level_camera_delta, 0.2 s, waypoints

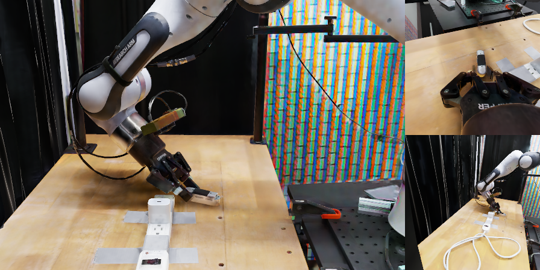R -28 450 873, 71 64 -29, -38 0 -92, 38. Camera 468, 0 34 94, 100 0 0

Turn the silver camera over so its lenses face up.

R501494499500500500462
